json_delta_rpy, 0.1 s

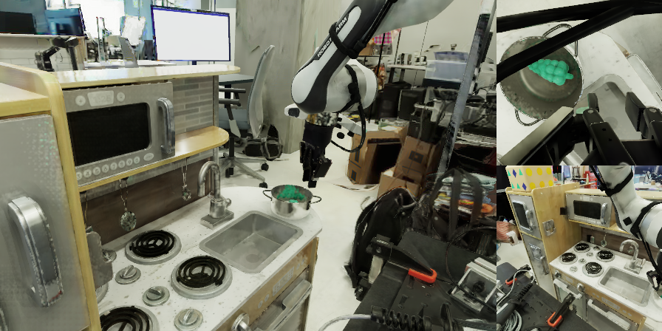R 621 -335 146, 7 -4 -100, -82 57 -8, 30. Camera 233 397 496, 59 -72 -36, -76 -65 4

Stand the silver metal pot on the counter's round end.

{"arm": {"position": {"x": 0.2, "y": -0.4, "z": 0.0}}}
